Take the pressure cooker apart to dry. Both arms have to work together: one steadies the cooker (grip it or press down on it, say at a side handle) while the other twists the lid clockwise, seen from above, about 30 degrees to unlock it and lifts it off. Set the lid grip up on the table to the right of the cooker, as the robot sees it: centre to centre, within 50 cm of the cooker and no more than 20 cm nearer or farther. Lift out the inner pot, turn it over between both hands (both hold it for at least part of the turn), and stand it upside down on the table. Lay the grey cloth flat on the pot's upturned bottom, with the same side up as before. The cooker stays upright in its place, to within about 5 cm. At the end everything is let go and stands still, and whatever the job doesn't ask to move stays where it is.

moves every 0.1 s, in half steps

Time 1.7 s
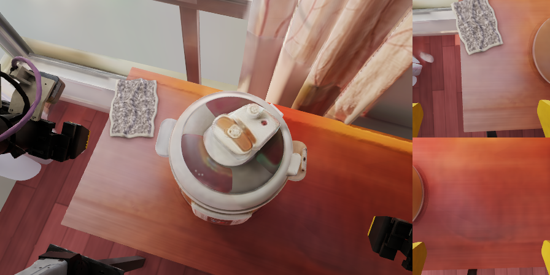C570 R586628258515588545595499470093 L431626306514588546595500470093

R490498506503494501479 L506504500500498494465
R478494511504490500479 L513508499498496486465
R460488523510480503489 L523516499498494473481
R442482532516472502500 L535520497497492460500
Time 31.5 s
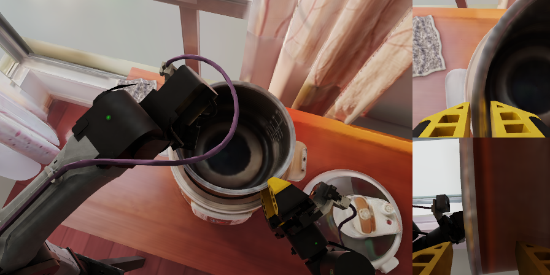C570 R529634281447500585495600497048 L487632312510587549597502477013

R497486508
R496486506
R496486506
R495488504504500500460
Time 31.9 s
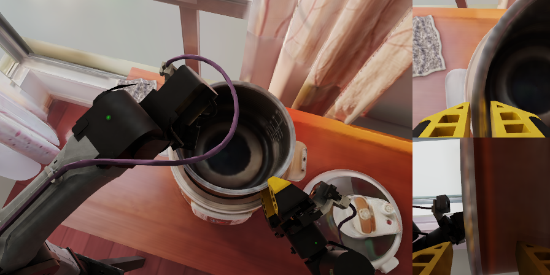C570 R529634281448500585495600497038 L487632312510587549597501477013

R495488504504500500460
R495482504506500500471
R493500505498498501492
R493504503
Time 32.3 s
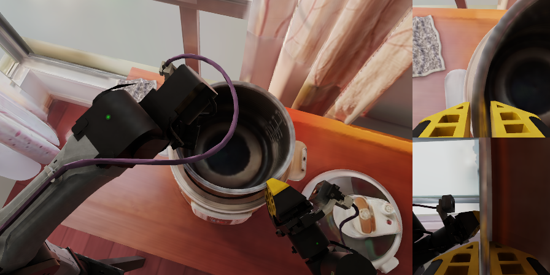C570 R529632281449497586495600501004 L487632312510587549597501477013

R493504503
R493504503
R493504503
R493504503
R493504503
R493504503
R493504503
R493504503
R493504503
R493504503
R493504503
R493504503
R493504503
R493504503
R493504503
R493504503
R493504503
R493492503497498499497 L499490498501500497490
R493480503500498496497 L499480498502500495490
R494456502504498490497 L501460497506500489490
R496432501509498484497 L501442497510500483490
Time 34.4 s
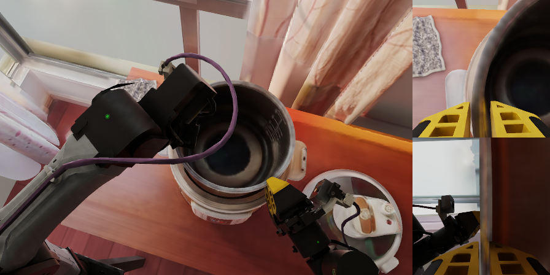C570 R529631282448500586497600498004 L487631312511587549597501478013

R496414500516498476497 L503426497516500474490
R497400497524498469497 L505410496523500465490
R498388494536498460497 L509402496528500456490
R500386494542498455497 L515402500532502451490
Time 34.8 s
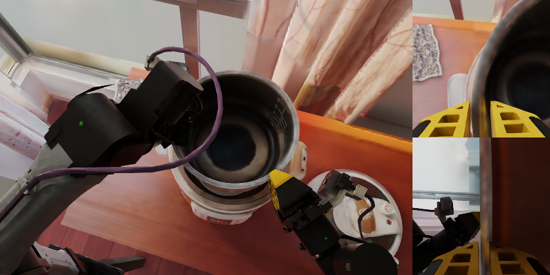C570 R528619282447502585508600502004 L486623312519581556598491480013

R502402495543500450497 L521420504533504448490
R505420496540500449497 L525442507531504449490
R502440495534500450497 L528462506527506450490
R499446496534500450497 L529468508526508451490
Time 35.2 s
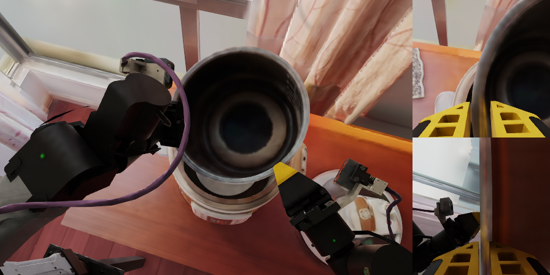C570 R528608282446501584530594518004 L486617313535564568594473478013

R493448494536500449497 L527468508527508450490
R489448494537500448497 L523464508531510449490
R481448490539500448497 L516460509533510448490
R478446489541500447497 L516456509535510447490
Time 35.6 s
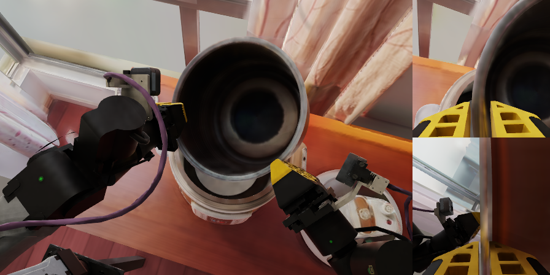C570 R526604283446503584549582529004 L486618314546547575586456475013

R480446489542500449497 L519450510537510448490
R480448489544498448497 L519448510537510448490
R480450489543498446497 L520448511540510449490
R478450487543498446497 L519446510540510449490
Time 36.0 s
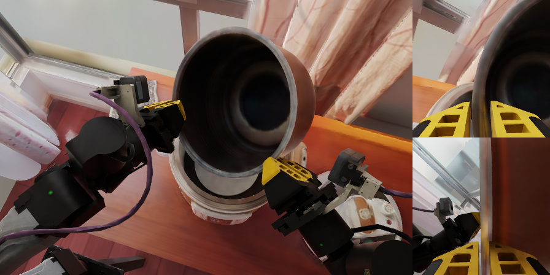C570 R523599282446504584565565538004 L487618315554526580575442469013

R478452487545498445497 L519442510542510449490
R477454486545498445497 L516440509542508449490
R477456486545496445497 L514438507544508448490
R475456486545496445497 L514436507544508450490
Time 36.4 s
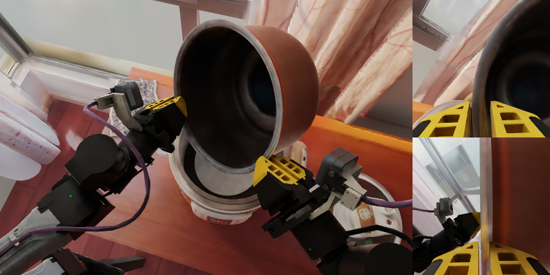C570 R519596282447504584577543547004 L488617317556502583561431460013

R477458486544496443497 L515436509544508450490
R478462487542496444497 L516436509544508450490
R477466486540496443497 L516440507543508450490
R475468486540496443497 L511440506543506450490
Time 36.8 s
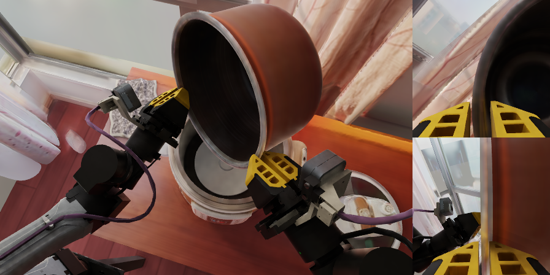C570 R516591281447503585584517551004 L489613320554477581545426449013

R472470485540494443497 L508440503543506450490
R472474485537494442497 L504440500543504450490
R480482487528494456497 L502452495533504465490
R487490488520494468497 L500460489523504478490
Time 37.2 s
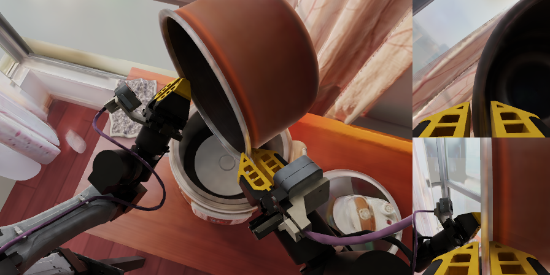C570 R512587281447503585585493553004 L490609322546456577530426439013

R495496487511494480497 L501466487517504489490
R498500490509496484497 L504472488513504495490
R501504491506496487497 L505478491511506496490
R501504493506496487497 L506480493512506497490
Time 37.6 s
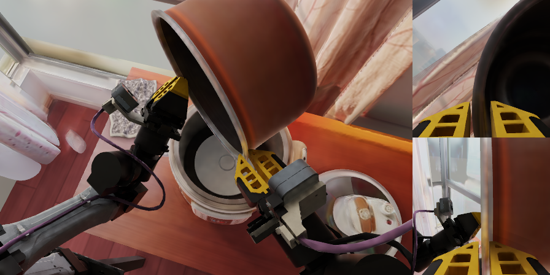C570 R511586280446502584584489554004 L489607322545452576528427438013

R501506493504498488497 L508482493510506498490
R501506493503498490497 L510484492508506499490
R502508495501498491497 L511486491507506501490
R501508497500498494497 L510488494505506502490
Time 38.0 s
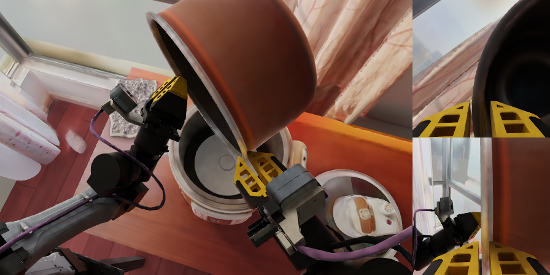C570 R511585279445501583582484555004 L489606321544449574526428435013

R502510499 L510492498503504503490
R503512501 L510496498
R501514504 L509498501
R500516504493500499497 L504502500
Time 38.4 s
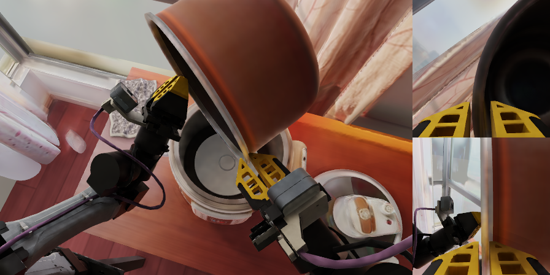C570 R512585278444500583582482555004 L489605321545448573525429434013

R498516505494500500497 L505502502
R498516505494500500497 L503502501
R498516505494500500497 L503504501
R498516505494500500497
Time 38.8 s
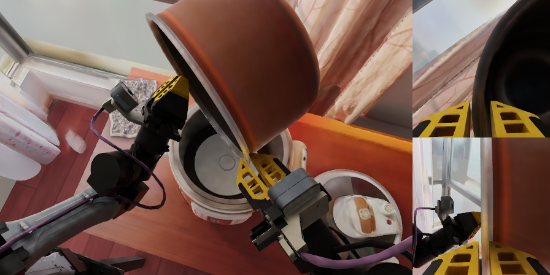C570 R512585278445500583582482555004 L490605321545448573525429434013

R498516505494500500497
R498514505494500500497 L503502501499500503535
R498514505 L501502502501500502535
R497510503 L499500503500498500526
R496490501502500506497 L493504503
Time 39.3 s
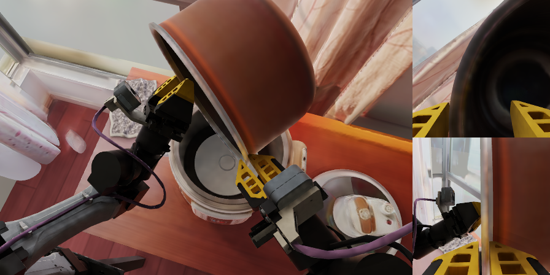C570 R512588279445506583582482555004 L491605321548449571525430433047

R498488501503500507497 L493502503
R498488501502500506497 L491502504
R498488501502500506497 L491502504
R500488500504500505497 L493502503
R500490500504500505497 L493502503
R500490500504500505497 L484504491493494499500
